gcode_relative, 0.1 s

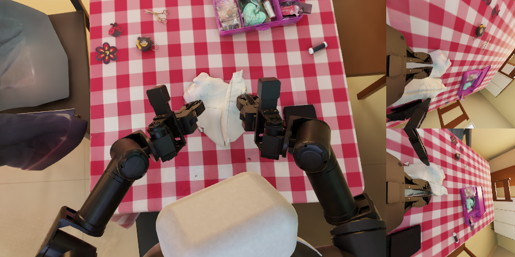R 429 -172 102, 66 1 -75, -7 -99 -8, 9. L 445 -35 56, 56 -47 -68, -11 -86 50, 6. Camera 143 28 1093, 21 -3 -98, -15 -99 0

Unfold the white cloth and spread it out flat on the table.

T1 G91 G1 X0.0 Y0.0 Z0.0 A0.0 B0.0 C0.0 S0.0
T2 G91 G1 X-0.2 Y-3.9 Z-3.6 A-0.1 B-0.1 C-0.2 S5.7
